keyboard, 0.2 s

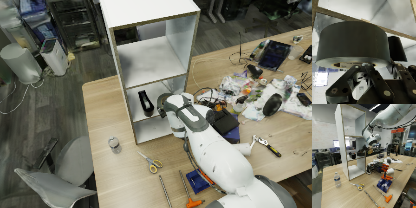R 23 875 591, -54 62 57, -73 -2 -68, 34. Camera 1264, -1 82 57, 100 1 0

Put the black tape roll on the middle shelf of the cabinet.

> a4 f7 w12 x34
